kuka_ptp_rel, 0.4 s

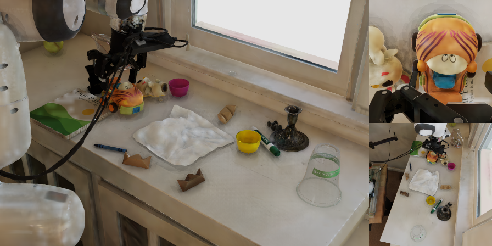R joints 21 14 -13 -104 15 114 -64, 592 140 64, -8 17 -98, -91 38 14, 88. Camera -409 -484 696, 77 33 -54, 40 -92 0

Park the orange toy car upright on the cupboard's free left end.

PTP_REL {A1 0.03, A2 0.62, A3 0.16, A4 -0.68, A5 0.25, A6 1.21, A7 -0.24}
